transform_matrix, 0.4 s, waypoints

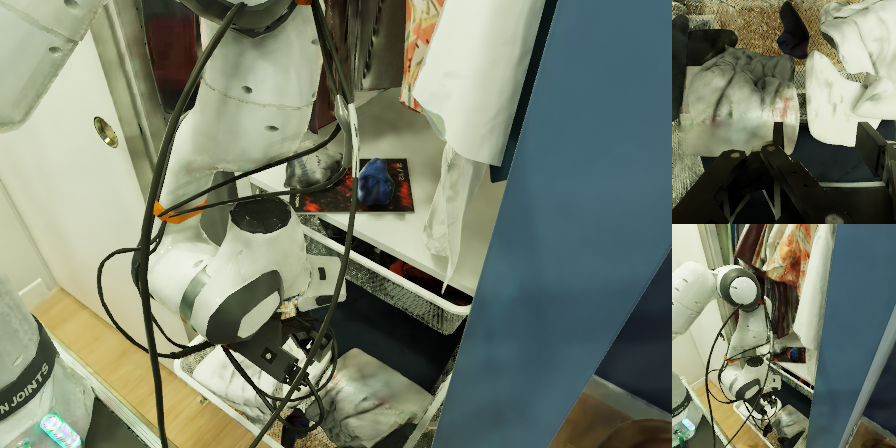R 338 -103 -139, 14 1 -99, -4 100 0, 56. Camera -28 -469 653, 56 44 -70, 62 -78 0
matrix: -0.989 -0.037 0.143 0.338 -0.035 0.999 0.010 -0.103 -0.143 0.005 -0.990 -0.139; gripper: 0.056

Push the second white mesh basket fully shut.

matrix: -0.986 -0.035 -0.162 0.236 -0.034 0.999 -0.003 -0.106 0.162 0.003 -0.987 -0.183
